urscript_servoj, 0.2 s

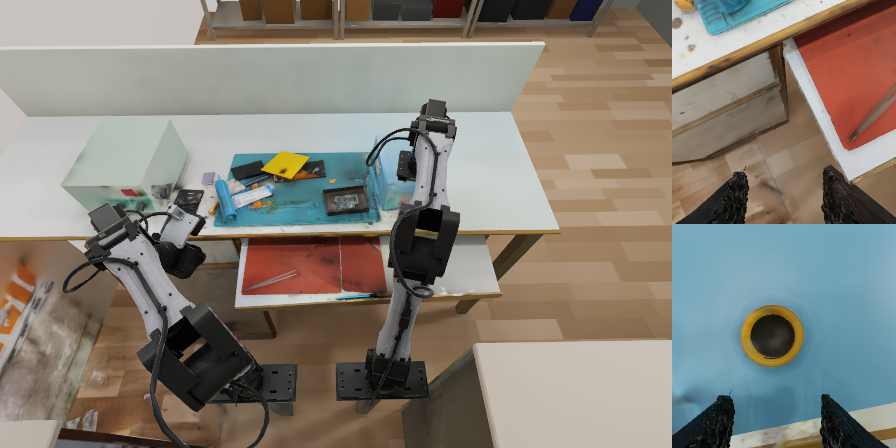R joints -14 120 117 -69 -1 -3, 462 -259 160, 31 -5 -95, -19 -98 -1, 45. L joints 43 76 67 -68 27 64, 242 268 173, 45 -21 -87, -42 -91 0, 39. Camera -125 -43 877, 53 -1 -85, -2 -100 0
servoj([-0.2390, 2.0923, 2.0413, -1.2016, -0.0183, -0.0499]) # right
rq_move(133) # right
servoj([0.7451, 1.3305, 1.1740, -1.1854, 0.4800, 1.1099]) # left
rq_move(150) # left

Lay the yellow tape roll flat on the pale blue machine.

servoj([-0.2995, 1.7666, 1.7118, -1.1211, -0.0494, -0.1219]) # right
rq_move(131) # right
rq_move(146) # left
